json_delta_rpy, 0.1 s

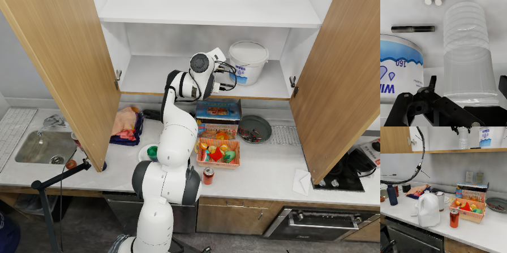R 826 129 623, 75 15 -64, -19 98 1, 87. Camera -104 -195 1374, 58 26 -77, 42 -91 0

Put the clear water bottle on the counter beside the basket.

{"arm": {"grip": 0.55}}
